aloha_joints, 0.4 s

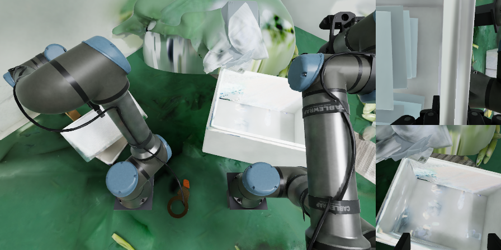R joints -92 -52 -108 -83 91 -2, 312 -388 698, 47 -1 -88, 1 -100 1, 88. L joints -42 -106 -101 -112 93 91, 313 411 401, -53 -55 -64, -45 -46 77, 25. Camera -194 17 1204, 49 -1 -87, 0 -100 0
[-0.739, -1.859, -1.768, -1.949, 1.617, 1.589, 0.28, -1.601, -0.902, -1.893, -1.450, 1.591, -0.042, 1.00]

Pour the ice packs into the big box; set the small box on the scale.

[-0.774, -1.832, -1.761, -1.989, 1.579, 1.553, 0.00, -1.643, -0.914, -1.860, -1.473, 1.611, -0.080, 1.00]
